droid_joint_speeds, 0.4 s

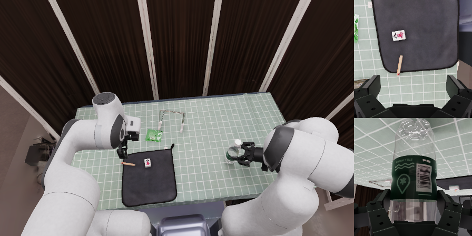R joints -6 6 -29 -155 72 113 -24, 367 -286 116, 37 77 -51, -90 43 0, 59. L joints -1 -41 0 -154 0 111 44, 319 245 301, -3 -1 -100, -100 0 3, 85. Camera -85 20 1101, 57 0 -82, -2 -100 -2

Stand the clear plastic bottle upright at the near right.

[-0.01, 0.00, 0.01, 0.00, 0.00, 0.00, 0.00, 0.77, 0.00, 0.00, 0.00, 0.00, 0.00, 0.00, 0.00, 0.00]
